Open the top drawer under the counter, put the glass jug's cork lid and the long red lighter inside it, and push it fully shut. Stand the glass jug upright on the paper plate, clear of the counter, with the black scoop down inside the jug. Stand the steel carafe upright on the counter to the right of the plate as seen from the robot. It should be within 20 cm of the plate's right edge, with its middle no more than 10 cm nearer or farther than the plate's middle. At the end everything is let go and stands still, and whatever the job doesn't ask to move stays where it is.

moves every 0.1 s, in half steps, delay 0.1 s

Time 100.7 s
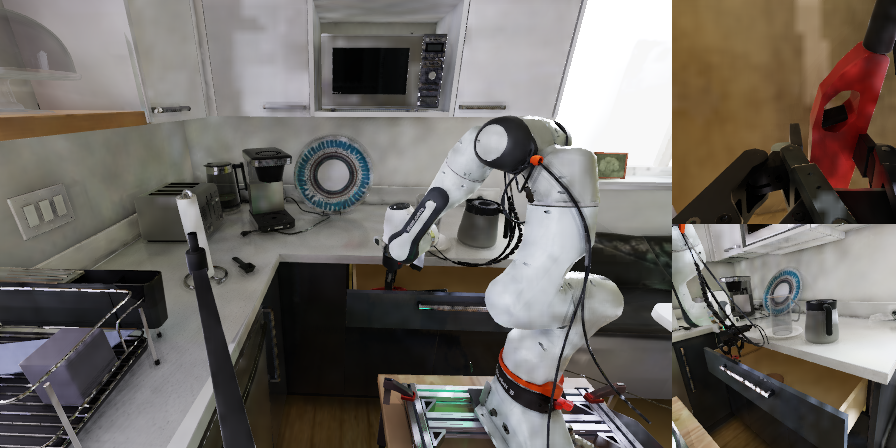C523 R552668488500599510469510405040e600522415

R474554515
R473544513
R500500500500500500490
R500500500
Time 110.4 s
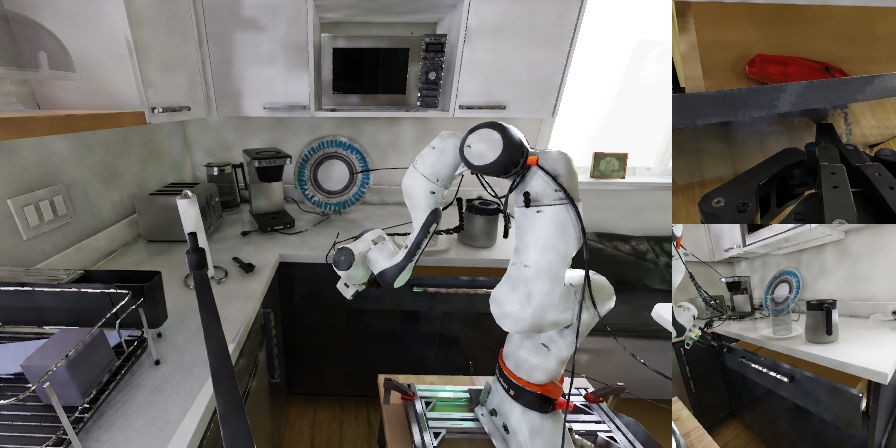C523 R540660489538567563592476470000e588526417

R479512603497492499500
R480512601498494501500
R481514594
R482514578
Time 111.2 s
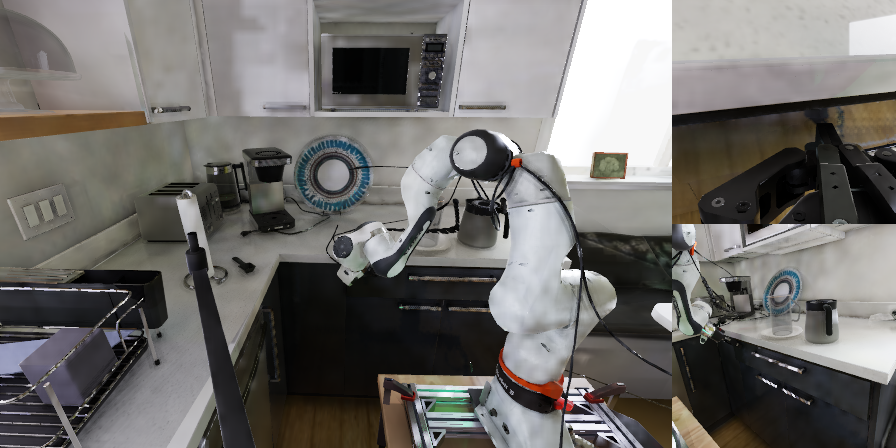C523 R540660507538567564592475471000e588531425

R483516548496496501500
R484516545496496501500
R484516547496496501500
R485518549496496501500
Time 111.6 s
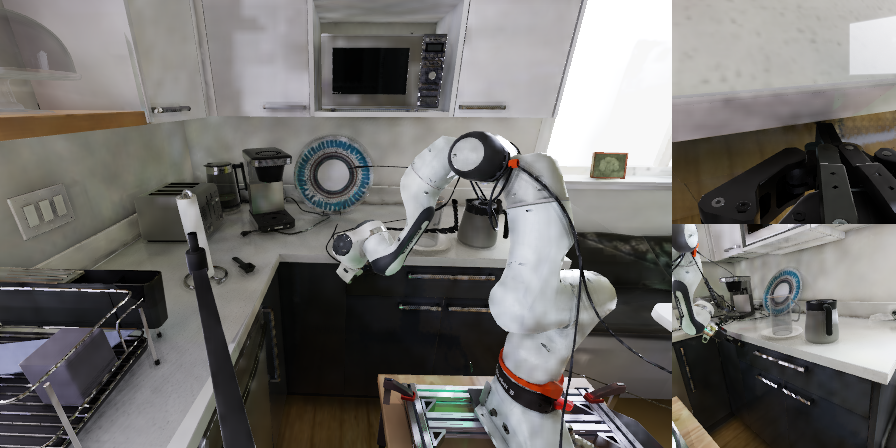C523 R540660510538567564592475471000e588532426

R486518551496496501500
R486518546497496503500
R486518540497496503500
R486516540497496503500
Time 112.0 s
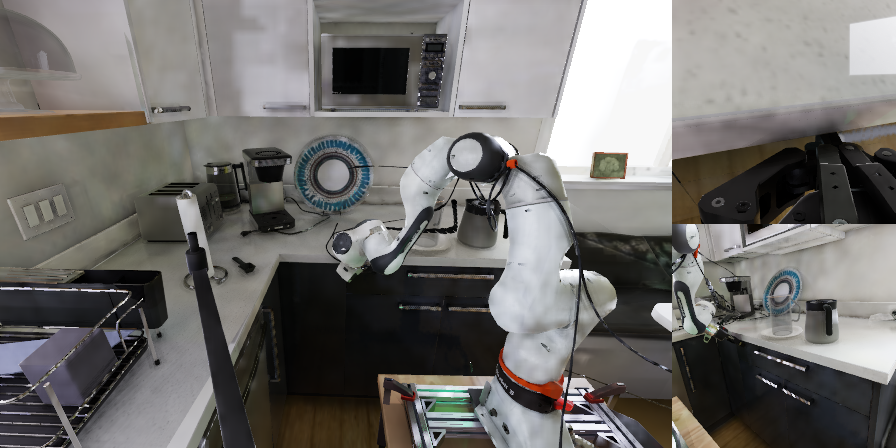C523 R540660512538567564592475471000e588532427

R486516540497496503500
R486516540497496503500
R486516540
R486516540
R486516540
R486516540
R477502513
R468490489
R462480470
R456468449498496501500
R457460431498496501500
R462458427
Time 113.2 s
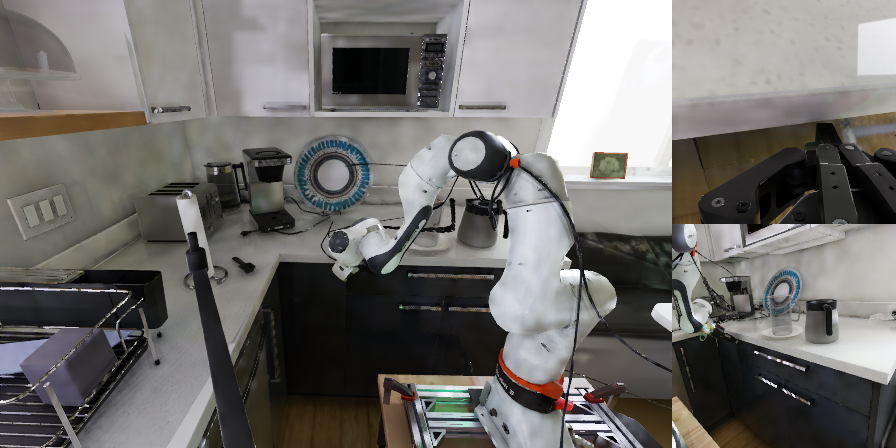C523 R534657508535568565594477474000e587531424

R455456436500492500514
R445456449503488501507
R436458459503486501500
R455472473501492502495
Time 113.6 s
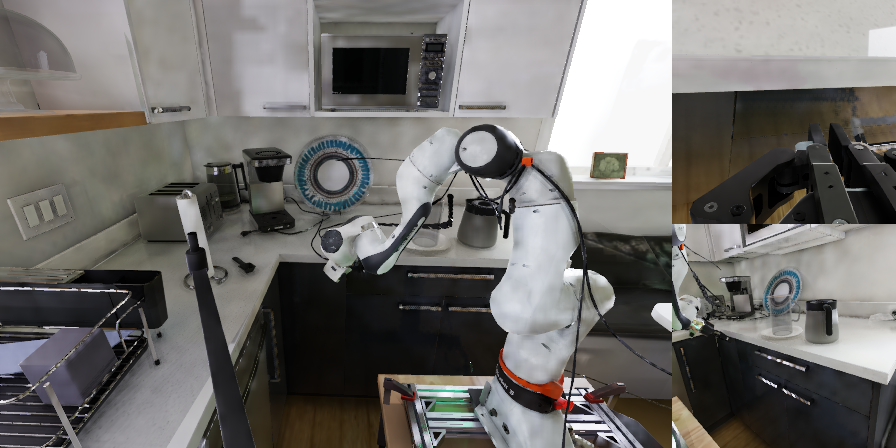C523 R525650499530567568595479479009e586527418

R447476480501490502507
R438476486501486504506
R422472488501482504506
R433476494501484504500
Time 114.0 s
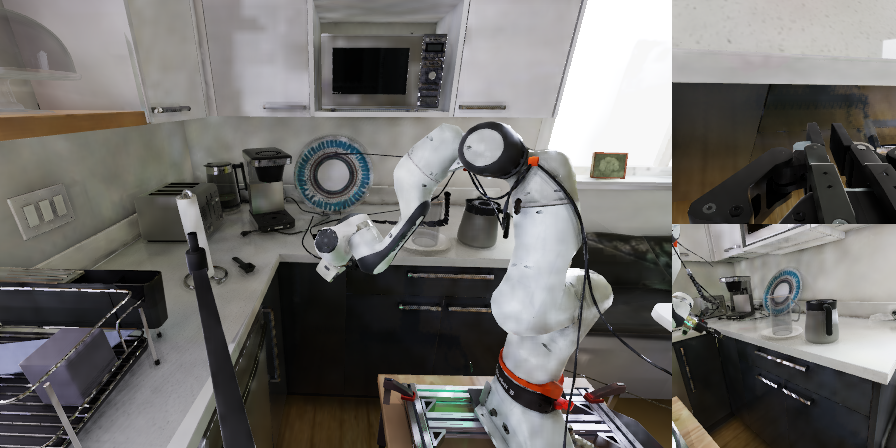C523 R517645495525566571597481484013e585526415

R424474498502482506507
R416474499502478506507
R405472499505476507505
R423480501502480506500
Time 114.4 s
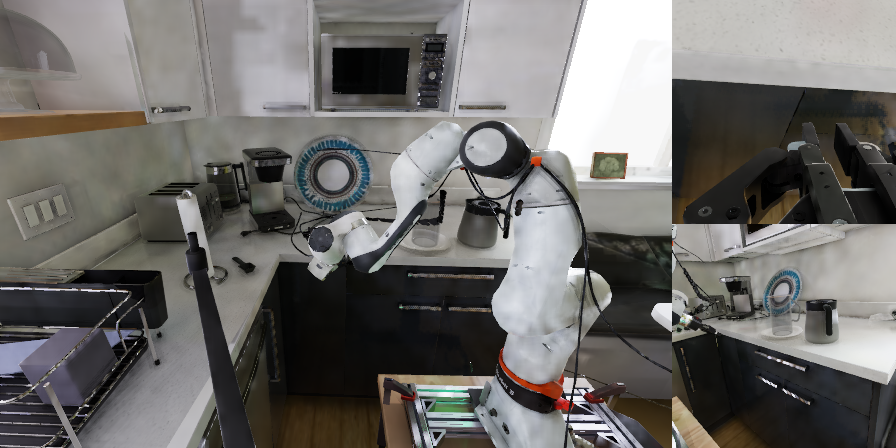C523 R507641493517564575598484492020e584525413

R419480498502480506507
R412482496502478506507
R400478493505474507507
R419486496502480506500
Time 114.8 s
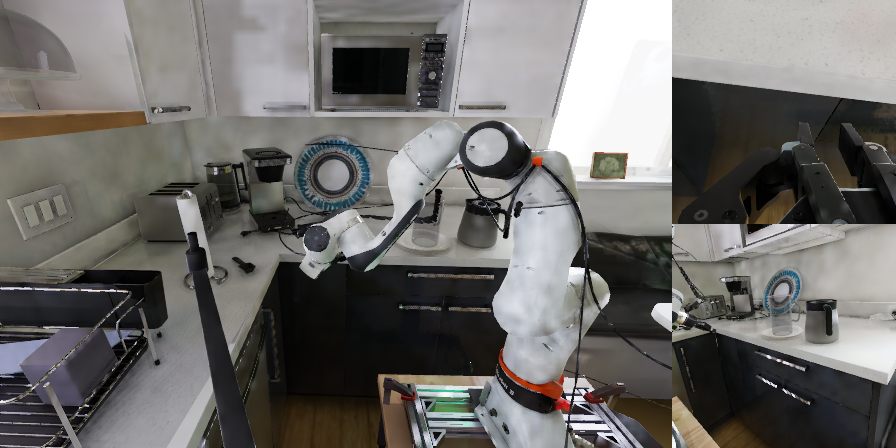C523 R496636491508562578599487501027e583525412

R417490492502478506508
R410492491503476507508
R400492486503474507507
R416500490502480506500
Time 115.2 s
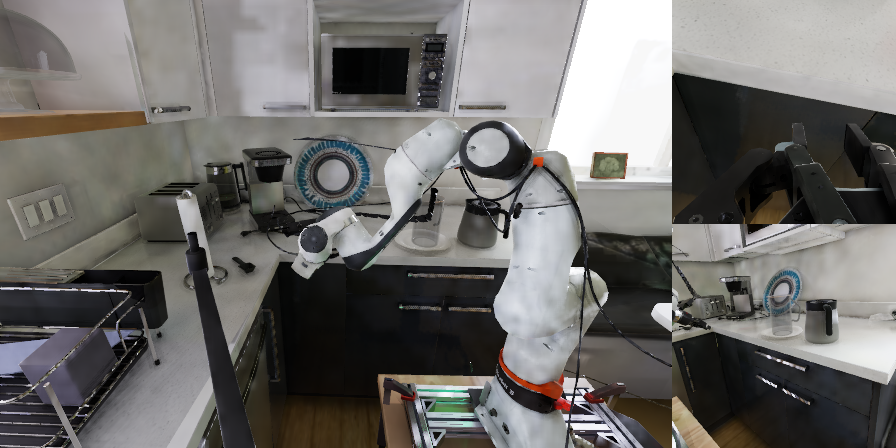C523 R485632488497559581599489512035e582525411

R413502487503480507508
R407504483502476510508
R397502479503474512508
R417506486502480510500
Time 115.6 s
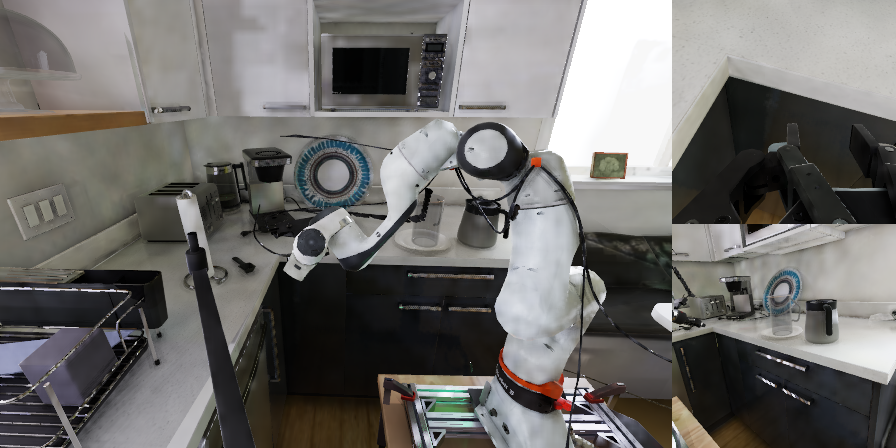C523 R475629484486556582597491523043e580526411

R415506482502480510509
R409506476502476510509
R398506472503474512507
R418508479500480511500
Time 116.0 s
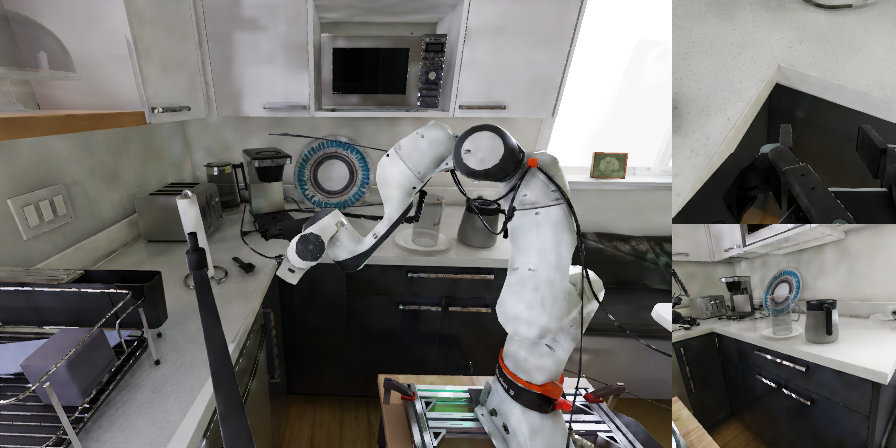C523 R464627480474552581594493534052e578527412

R418512477500480511508
R412512473503476512508
R406510469503474512507
R419514476502478510500
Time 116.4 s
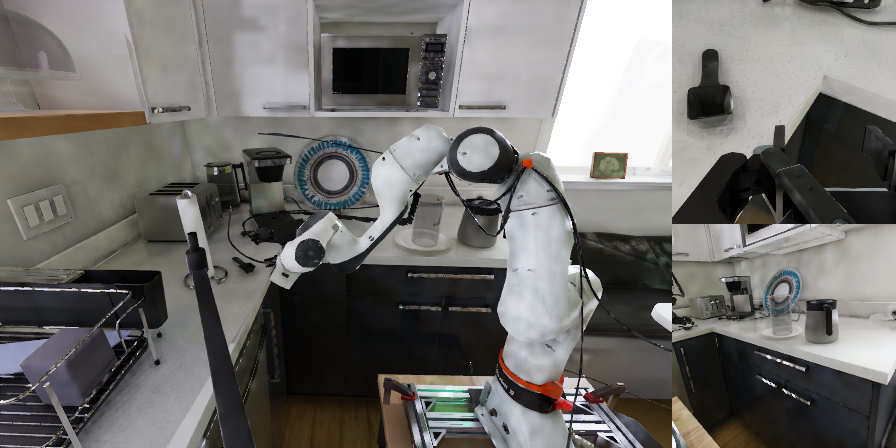C523 R454625474462548579589495545061e575529412

R427514480500482511509
R433516484499484509509
R438516486499486509509
R444516488499488507500
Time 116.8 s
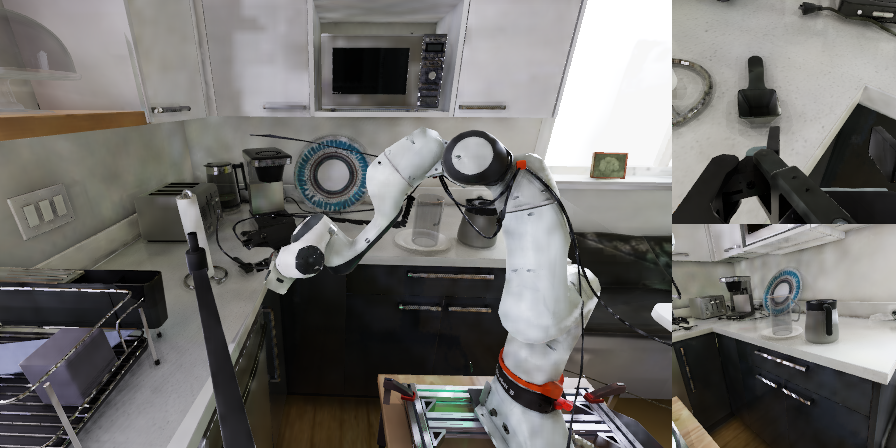C523 R445625469453544576584497554069e573531413

R451516491497488508500
R457516496496490506500
R461516499496492506500
R463516500498494505500
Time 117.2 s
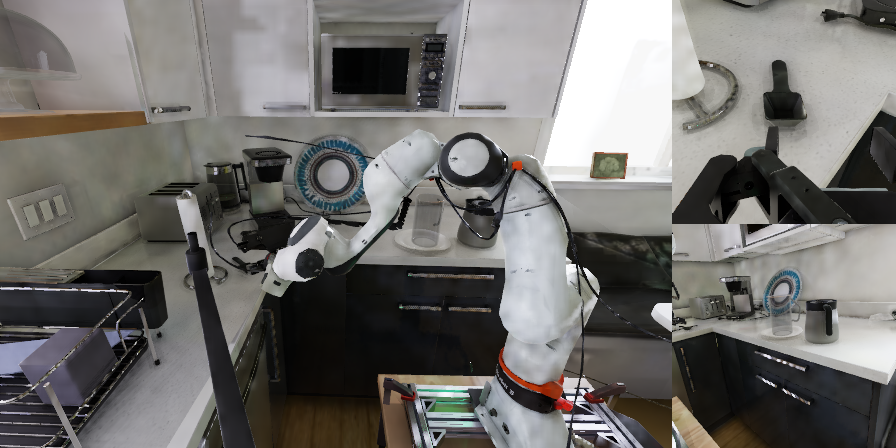C523 R441624466447542574581498559070e571532414

R462516498498494505500
R462518496496494506500
R468518500495496504500
R474518504495496504500
